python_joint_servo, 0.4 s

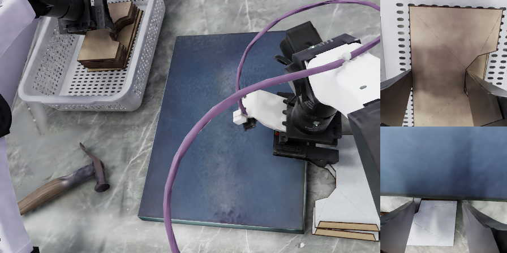R joints 23 105 66 -45 -16 -66, 297 -159 20, -2 30 -95, 100 1 -1, 62. L joints 2 138 121 -38 2 1, 579 329 61, 57 -1 -82, 1 -100 2, 67. Camera -19 -189 717, 43 33 -84, 13 -95 -30
right.servo_j([0.398, 1.836, 1.154, -0.787, -0.279, -1.154])
right.gripper.move(0.062)
left.servo_j([0.042, 2.412, 2.111, -0.671, 0.038, 0.015])
left.gripper.move(0.067)

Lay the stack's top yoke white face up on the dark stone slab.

right.servo_j([0.396, 1.841, 1.151, -0.780, -0.284, -1.158])
right.gripper.move(0.009)
left.servo_j([0.043, 2.399, 2.093, -0.658, 0.041, 0.014])
left.gripper.move(0.082)
